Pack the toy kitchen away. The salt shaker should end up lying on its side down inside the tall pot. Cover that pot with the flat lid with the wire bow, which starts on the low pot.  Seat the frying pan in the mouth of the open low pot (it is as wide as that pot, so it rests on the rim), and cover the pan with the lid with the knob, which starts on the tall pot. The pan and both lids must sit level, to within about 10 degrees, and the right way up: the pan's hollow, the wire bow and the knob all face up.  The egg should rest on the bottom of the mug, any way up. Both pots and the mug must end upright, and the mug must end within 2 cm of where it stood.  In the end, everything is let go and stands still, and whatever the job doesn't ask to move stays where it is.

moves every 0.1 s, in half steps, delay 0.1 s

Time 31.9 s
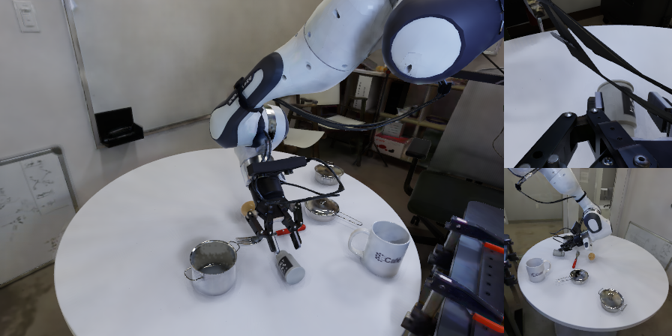C528 R526614367531551420407500463056e561496354

R504506493560498523512
R513502484577496530500
R524494474588494535500
R541490467592496535500
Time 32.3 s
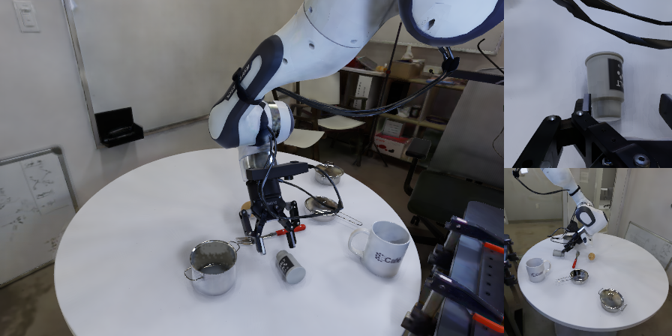C528 R518619370521579443407499464068e559482341

R572494460591496532500
R602504462583498526500
R608508476579496522500e531420399
R585516491557494515500e517462448
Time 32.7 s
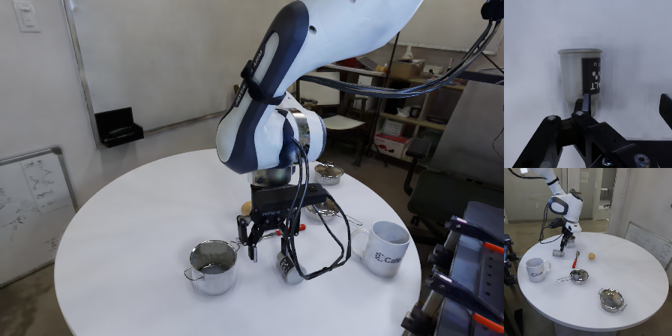C528 R518619366503599484406497467068e560465321

R570534495537492507500
R556534495518490500500
R549534496506490496500
R547534495503490495500
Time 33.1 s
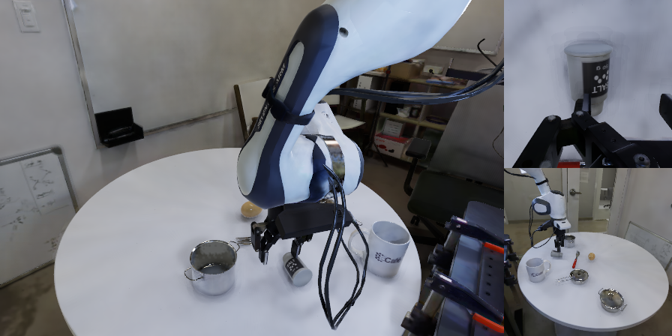C528 R521619366497600500406497467068e561461316

R547534495501490494500
R547534495502490492500
R546534494502490492500
R546534494502490492500
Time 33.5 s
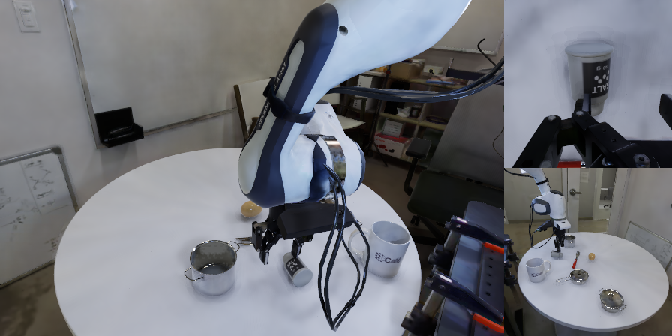C528 R522619366497600499406497467068e562461317

R544534493502490492500
R544534493502490492500
R544534493502490492500
R544534493502490492500
R542534492502490492500
R542534492502490492500
R542534492502490492500
R542534492502490492500
R542534492502490492500
R540534491502490492500
R540534491502490492500
R540534491502490492500
R540534491502490492500
R538534490502490492500
R538534490502490492500
R538534490502490492500
R538534490501490494500
R537534489501490494500
R537534489501490494500
R535532488501490494500
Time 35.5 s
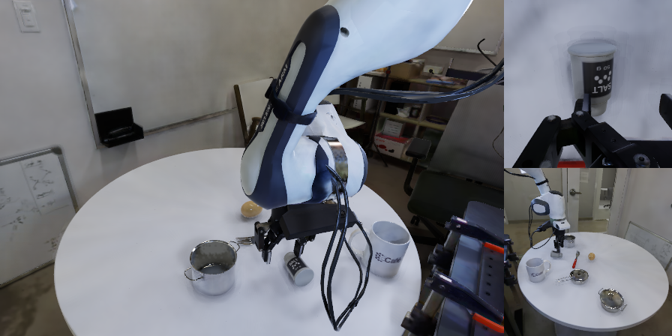C528 R523620367497600500406497467068e562461317

R533532488501490494500
R530532486501490494500
R529532488501490494500
R529532488501490494500
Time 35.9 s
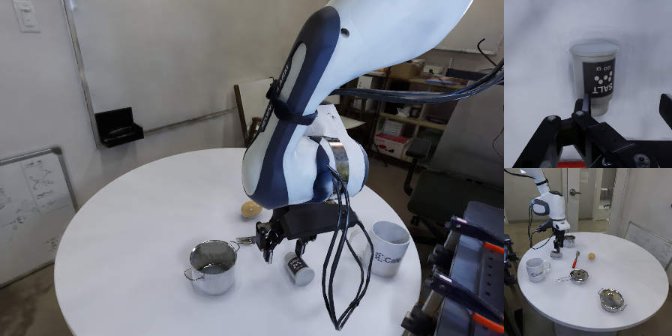C528 R523620367497600500406497467068e562461317

R529532488501490494500
R529532488501490494500
R529532488501490494500
R529532488501490494500
R529532488501490494500
R529532488501490494500
R529532488501490494500
R500500500500500500500
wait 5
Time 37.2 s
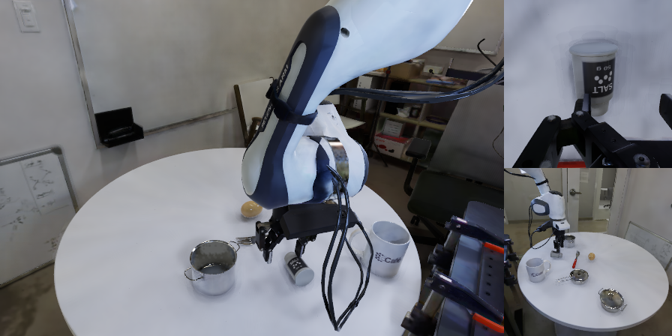C528 R523620367497600500405497468068e562461317

hold
hold
hold
hold
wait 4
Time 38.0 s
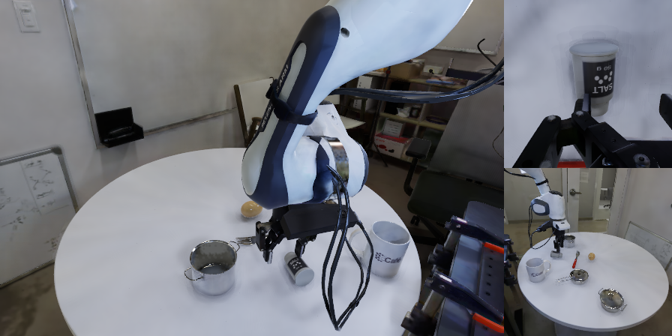C528 R523620367497600500406497467068e562461317

R512486495501496498508
R523472489500494496508
R530464493501494494506
R534454499501494494500
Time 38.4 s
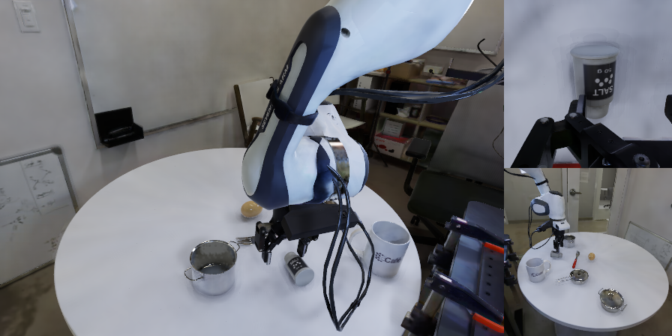C528 R524619366498600499406498465077e562460316

R543456499
R552462495
R545470496
R534474499
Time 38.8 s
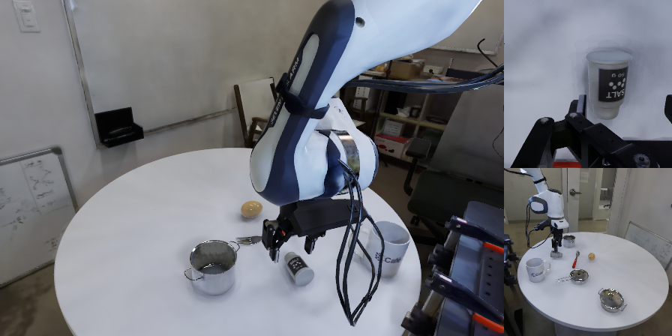C528 R529617365500600499407500464077e564458315

R519476503
R513476505
R511478505
R511478505
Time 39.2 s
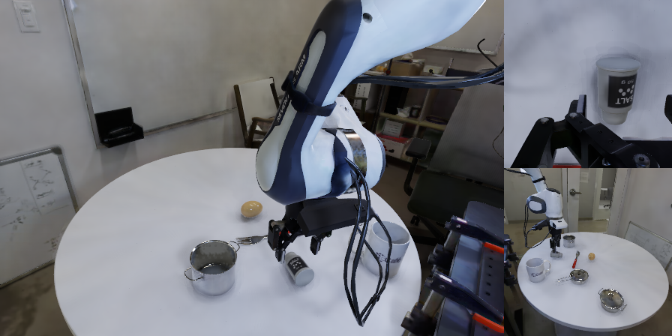C528 R531616364501600498407500464077e565456316

R508480506
R505484507
R503490504
R502496501
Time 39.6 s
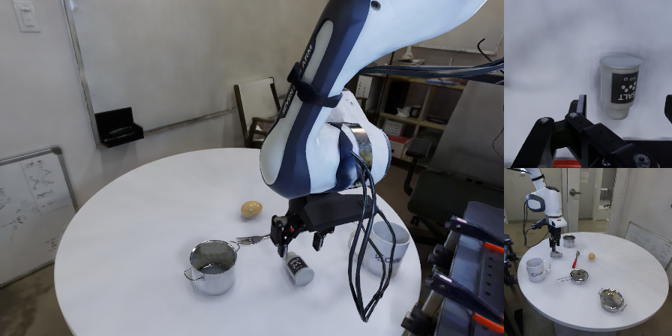C528 R532614365500600499407499464077e566455316

hold
R500504500
R499506502
R498504504
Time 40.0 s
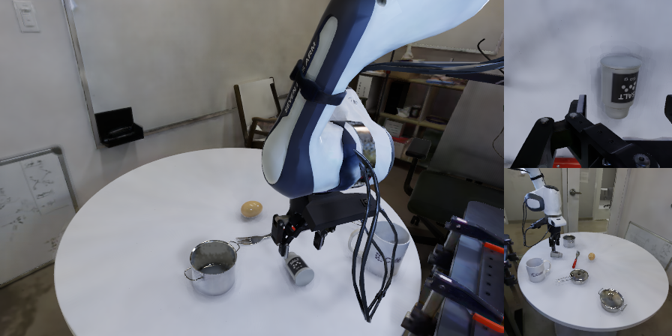C528 R532613365500600499407500463077e566454315

R500504504
R500506504
R499506502
R499506502
R499506502
R494532504503502499492
R487558507503504499492
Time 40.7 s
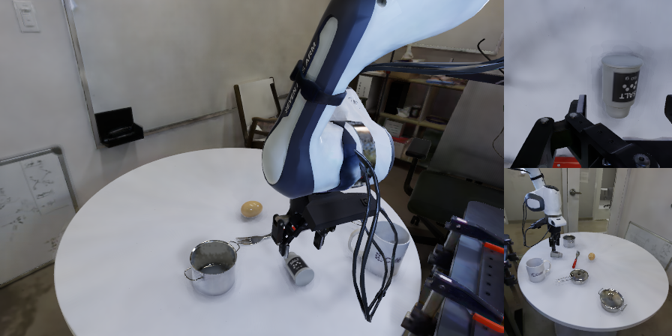C528 R532614365500600500407500463074e565455315

R489570504502504501494
R491576500
R493558501
R491536504
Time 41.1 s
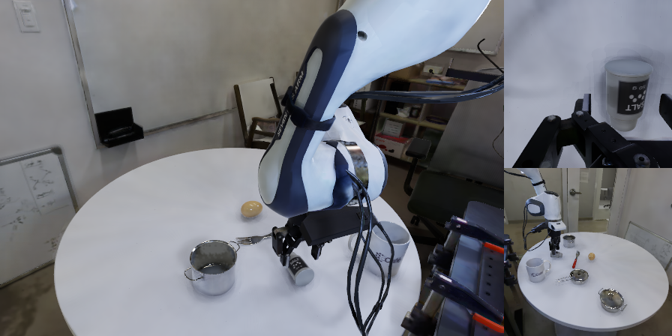C528 R533622365502600502406503465068e562460316

R487518504
R484506501497500505500
R483504498497498505500
R487502498
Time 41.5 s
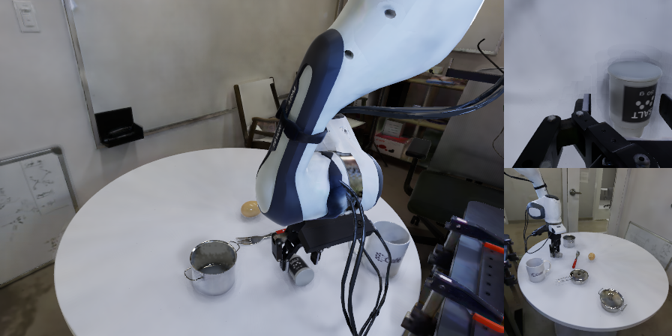C528 R532624366501600501406502465068e561463317

R494502499
hold
hold
hold
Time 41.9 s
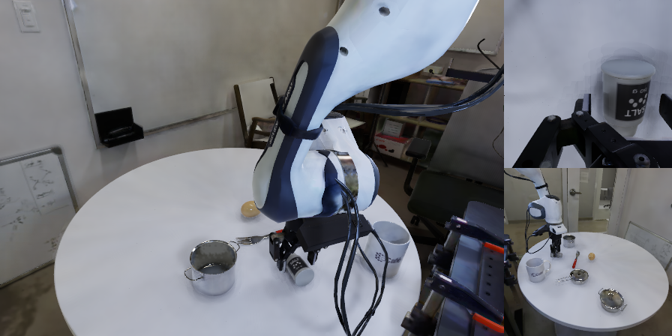C528 R531624366500600501407500464068e561463318

hold
hold
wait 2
R502500501500500500460
R502500501500500500460
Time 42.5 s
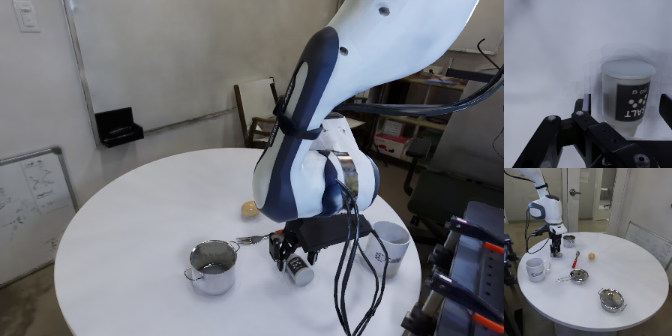C528 R531624366500600501407500464065e561463319

R502500501500500500460
R503500499500500500460
R503500499500500500460
R503500499500500500460
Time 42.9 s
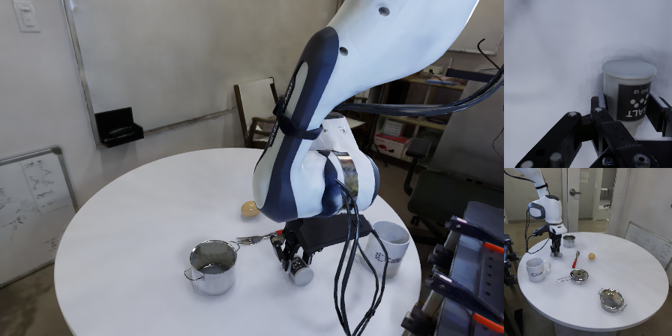C528 R531624366500600501407500464042e561463319

R503500499500500500460
R503500499500500500460
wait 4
R513474493
R524448488
R505406485498494499490
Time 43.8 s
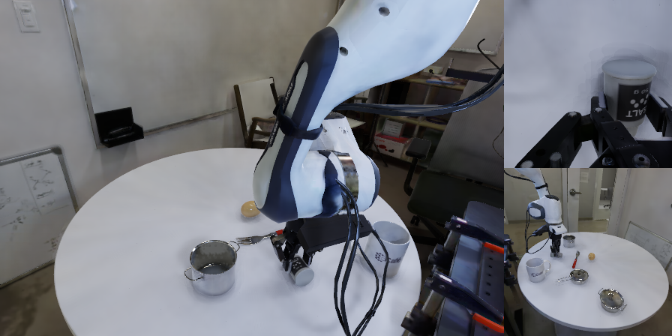C528 R532624366500600501407501464042e562461317

R479366483498486499490
R425354480497472501490
R386358469496464500490
R372390465494458499490
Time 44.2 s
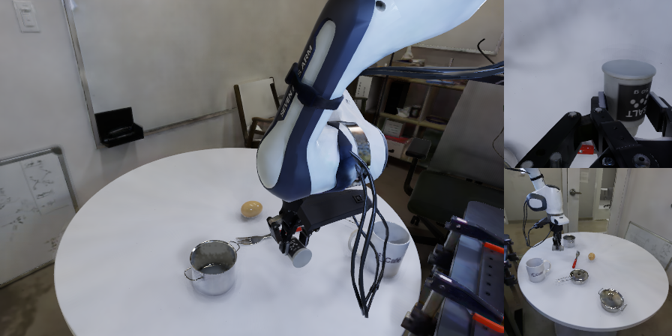C528 R523607366499600503413501452042e567454313

R369418466496454496490
R371448476496450494490
R370466482499448493490e479526498
R376482489501448494490
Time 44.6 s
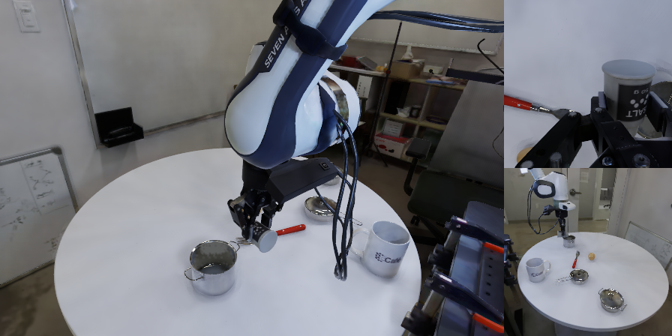C528 R503596360497600500428498431042e569451310

R383496493502450492490
R414522497502462492490
R443542503502474492490
R471540508500484491490
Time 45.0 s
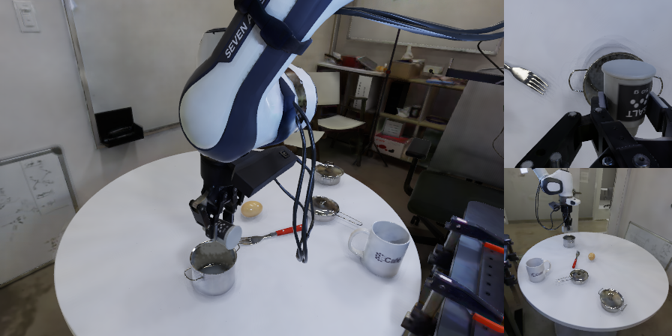C528 R488596358496600501443498418042e566455310

R487528509500492491490
R492512507499496493490
R494500504498496495490
R496494500498496495490
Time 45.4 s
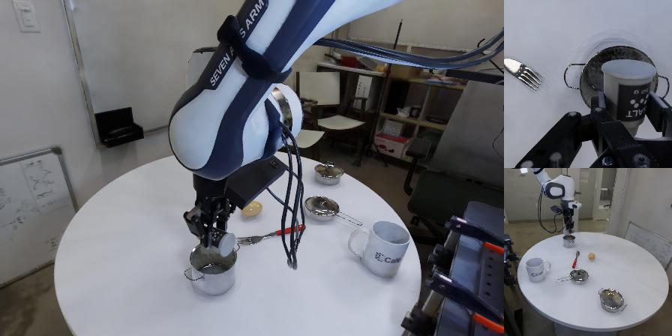C528 R487601359498600501446500416042e563459311

R496492498498498495490
R497494501
R501496503
R503498504
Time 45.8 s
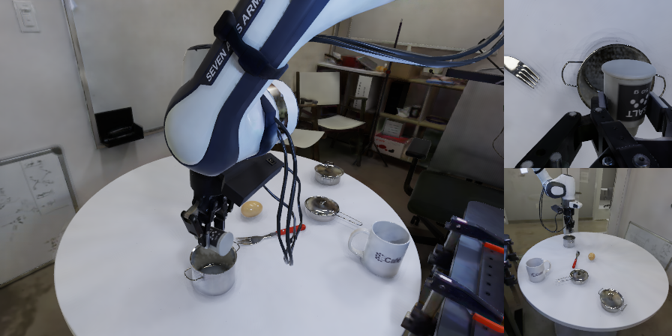C528 R486600359499600500447500415042e563459311

R504500502
hold
hold
hold
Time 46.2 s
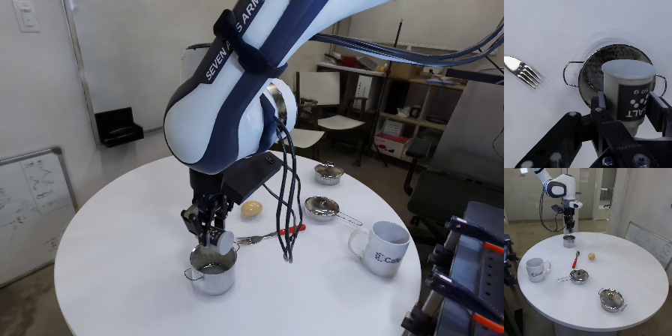C528 R486600359500600500447500415042e563459311

hold
R494522504
R487542509
R487556507
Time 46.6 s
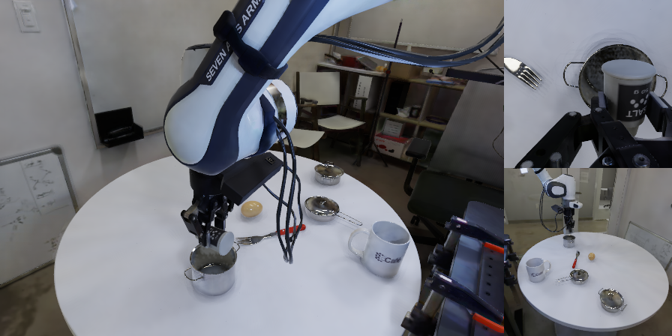C528 R486601359500600500447501416042e562461311

R488566505
R487566503
R484564501
R482562500499502506490
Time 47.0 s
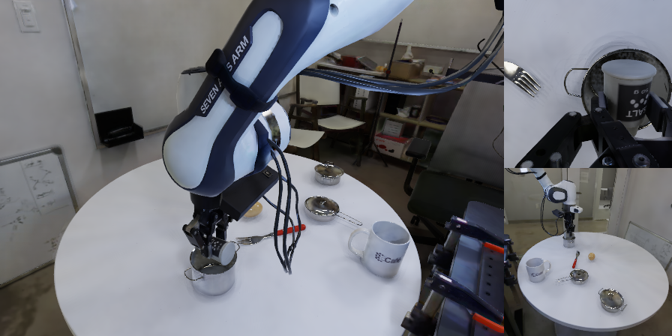C528 R487610360504600501447503415042e559467312

R482560500498502508490
R485558499498502508490
R487556498498500508490
R487540500498500508490
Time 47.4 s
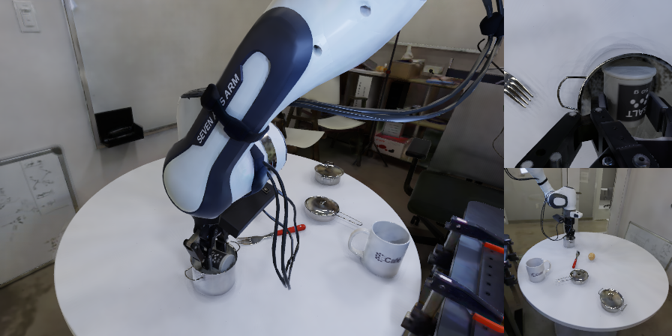C528 R487618360504600501447503415042e556472313

R487526500500500509490
R485512499499500511490
R485506499497500510490
R486502497497500510490
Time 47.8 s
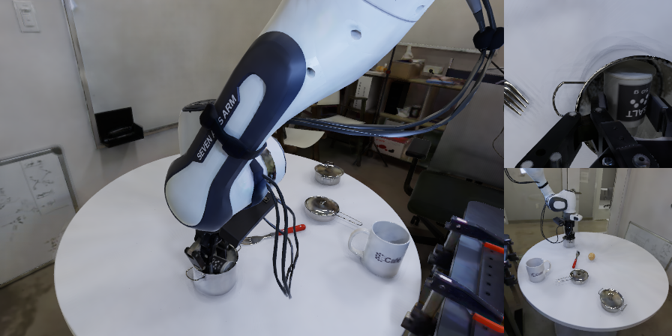C528 R487621360504600502446503416042e555474313

R487502498498500508490
R492502498497498505490
R494502499
hold
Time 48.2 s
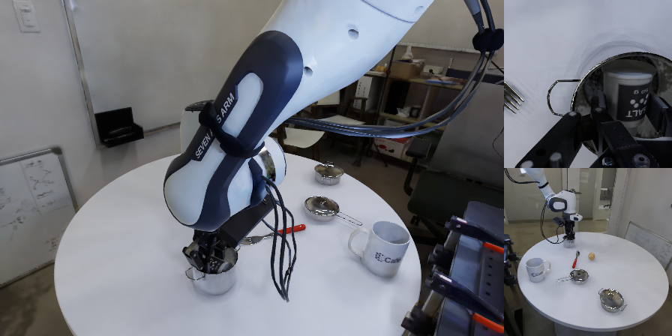C528 R486621360501600501446501416042e555475314

hold
hold
hold
hold
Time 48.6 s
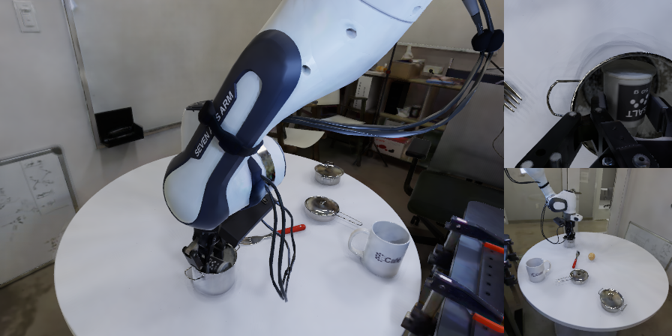C528 R485621360500600500447500415042e555475314

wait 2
R503500499500500500514
R503498499500500500510
R516472495500500500510
R531446491
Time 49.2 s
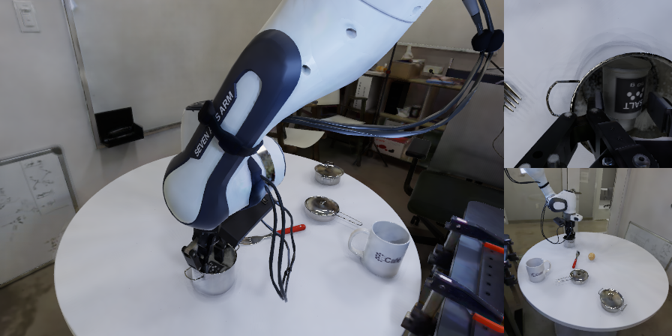C528 R485621360500600500447500415052e556473314

R534398490
R538356490
R534356513501496498500
R536374531498492495500
